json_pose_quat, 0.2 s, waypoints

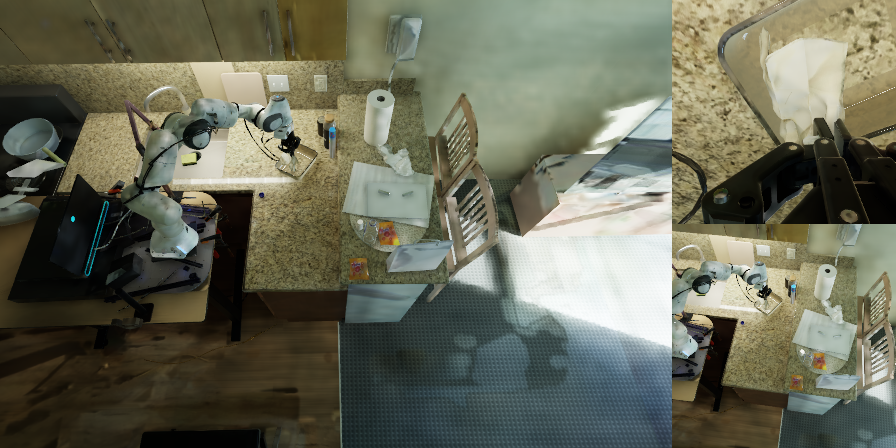R 571 400 137, 5 -17 -98, 92 39 -2, 9. Camera 601 -813 1644, 8 45 -89, 99 -17 0
{"arm": {"position": [0.571, 0.400, 0.137], "rotation": [0.068, 0.548, 0.832, -0.056], "gripper": 0.009}}

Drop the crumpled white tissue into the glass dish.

{"arm": {"position": [0.581, 0.400, 0.135], "rotation": [0.070, 0.562, 0.822, -0.053], "gripper": 0.000}}
